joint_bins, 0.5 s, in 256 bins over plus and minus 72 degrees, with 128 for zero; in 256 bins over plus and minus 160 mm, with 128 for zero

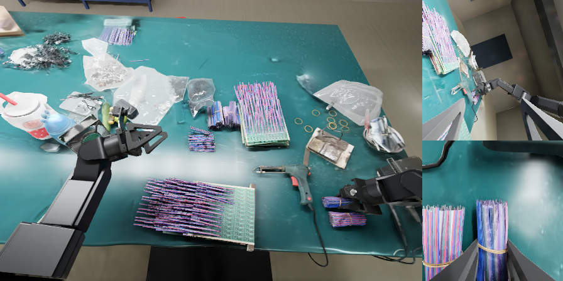R joints -11 57 42 -71 19 55 -15, 360 -419 18, -1 36 -93, 100 1 0, 31. L joints 1 -21 -7 80 110 -31 -67, 482 153 225, 32 -94 11, -35 -1 94, 67. Torso joints 32. Base. Camera 219 24 651, 50 -1 -87, 2 -100 3

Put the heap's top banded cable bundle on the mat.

127 128 129 128 128 129 128 111 128 128 128 128 128 128 128 174 128 128 128 128
